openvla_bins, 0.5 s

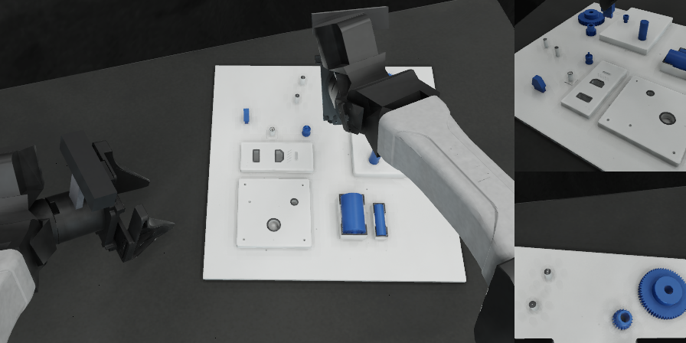R 131 -97 782, 6 -32 94, 99 -7 -9, 10. L -144 48 726, 78 -25 57, 53 76 -38, 73. Camera 763, -1 -44 -90

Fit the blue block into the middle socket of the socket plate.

87 151 132 114 138 126 0 128 128 128 128 128 128 252
